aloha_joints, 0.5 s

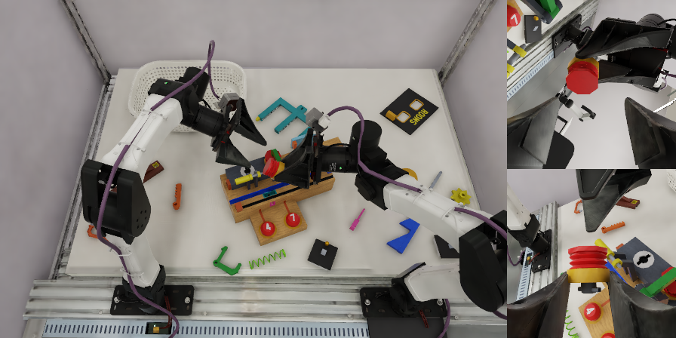R joints 29 76 44 23 -53 13, 243 -3 229, 11 99 -10, 92 -14 -36, 42. L joints -17 102 94 -67 63 -34, 273 58 258, -14 -89 -43, 23 -46 86, 71. Camera -182 46 958, 50 1 -86, 1 -100 -1
[-0.297, 1.777, 1.642, -1.171, 1.092, -0.596, 0.79, 0.511, 1.332, 0.767, 0.409, -0.932, 0.228, 0.46]

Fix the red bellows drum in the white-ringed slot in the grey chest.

[-0.303, 1.766, 1.611, -1.145, 1.104, -0.605, 0.79, 0.502, 1.334, 0.808, 0.372, -0.943, 0.199, 0.31]
